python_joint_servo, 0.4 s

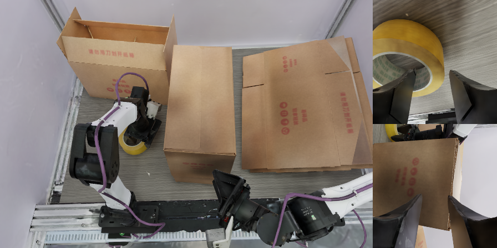R joints 111 63 50 -8 52 -65, 41 22 305, 53 82 -21, 25 9 96, 40. L joints -7 96 57 -44 0 14, 273 278 41, 12 -2 -99, -37 -93 -3, 49. Camera -148 64 963, 47 4 -88, 0 -100 -5
right.servo_j([1.929, 1.101, 0.879, -0.133, 0.911, -1.126])
right.gripper.move(0.040)
left.servo_j([-0.126, 1.680, 0.996, -0.766, -0.001, 0.243])
left.gripper.move(0.049)

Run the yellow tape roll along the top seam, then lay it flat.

left.servo_j([-0.126, 1.672, 0.991, -0.879, -0.001, 0.225])
left.gripper.move(0.050)
